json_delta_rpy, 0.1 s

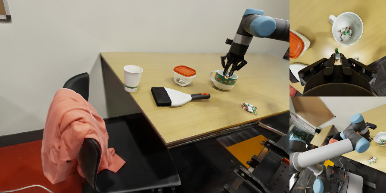R 527 -383 127, -1 0 -100, -73 -68 1, 17. Camera 191 536 421, 60 -61 -51, -63 -76 16

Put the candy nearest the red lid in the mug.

{"arm": {"position": {"x": 1.7, "y": -4.9, "z": 0.5}, "grip": 0.00}}
